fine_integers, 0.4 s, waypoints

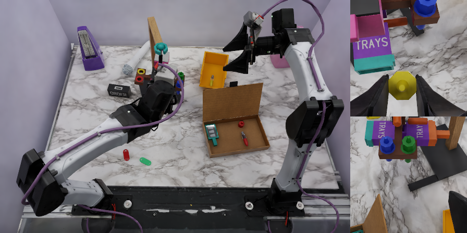R 423 -120 301, 8 98 -21, 99 -9 -5, 84. L 308 83 233, 87 -22 -43, -24 -97 -1, 21. Camera -175 60 936, 50 -1 -87, 0 -100 1
42350,-12039,30062,-14541,-12698,-11221,8371,30810,8281,23287,25412,-3227,15983,2146

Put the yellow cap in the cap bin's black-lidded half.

42373,-12078,30061,-14559,-12707,-11218,8382,31472,10744,23762,26044,-1604,16615,967
